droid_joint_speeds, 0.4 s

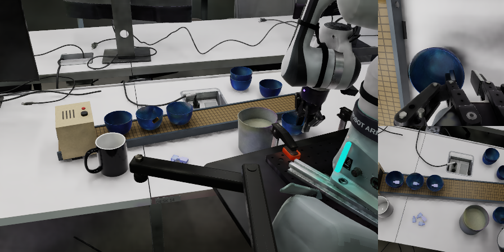R joints -31 49 6 -145 1 203 -113, 383 -152 51, 17 -1 -99, -98 6 -17, 30. Camera -384 528 667, 79 -30 -54, -36 -93 0

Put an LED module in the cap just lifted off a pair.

[0.01, -0.50, 0.05, -0.29, 0.04, -0.24, 0.06, 0.65]
